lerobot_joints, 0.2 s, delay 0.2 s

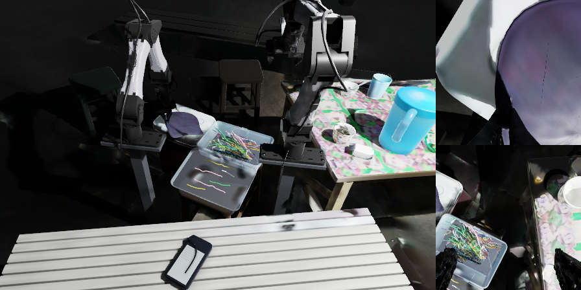R joints 11 70 66 -59 1 2, 282 -217 757, 45 7 -89, 14 -99 -1, 92. L joints 1 141 67 -17 -1 -24, 347 276 386, -2 0 -100, 41 -91 -1, 9. Camera -716 -136 1229, 74 11 -67, 15 -99 0
{"right_j1.pos": 10.9, "right_j2.pos": 69.7, "right_j3.pos": 66.2, "right_j4.pos": -59.3, "right_j5.pos": 0.8, "right_j6.pos": 2.2, "right_grip.pos": 98, "left_j1.pos": 1.0, "left_j2.pos": 140.8, "left_j3.pos": 67.2, "left_j4.pos": -17.1, "left_j5.pos": -0.7, "left_j6.pos": -24.0, "left_grip.pos": 9}

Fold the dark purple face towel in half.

{"right_j1.pos": 10.9, "right_j2.pos": 69.7, "right_j3.pos": 66.2, "right_j4.pos": -59.3, "right_j5.pos": 0.8, "right_j6.pos": 2.2, "right_grip.pos": 98, "left_j1.pos": 2.8, "left_j2.pos": 141.6, "left_j3.pos": 73.4, "left_j4.pos": -22.6, "left_j5.pos": -0.7, "left_j6.pos": -13.8, "left_grip.pos": 0}
